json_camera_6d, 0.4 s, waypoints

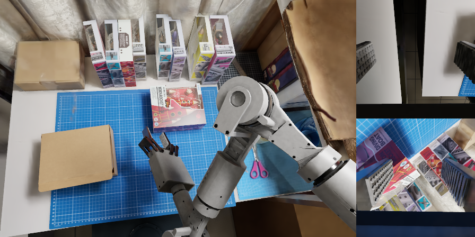R -73 49 670, -36 -62 70, -72 -30 -63, 57. L -562 82 551, -12 30 95, 98 -9 15, 81. Camera 775, 13 -29 -95
{"right": {"position": [-0.073, 0.049, 0.670], "rotation": [-0.598, 0.728, 0.335, -0.715, -0.296, -0.633], "gripper": 0.057}, "left": {"position": [-0.562, 0.082, 0.551], "rotation": [-0.134, -0.949, 0.285, 0.984, -0.094, 0.150], "gripper": 0.081}}

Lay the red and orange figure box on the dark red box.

{"right": {"position": [-0.123, -0.014, 0.667], "rotation": [-0.246, 0.736, 0.631, -0.948, -0.047, -0.316], "gripper": 0.058}, "left": {"position": [-0.562, 0.082, 0.551], "rotation": [-0.134, -0.949, 0.285, 0.984, -0.094, 0.150], "gripper": 0.081}}
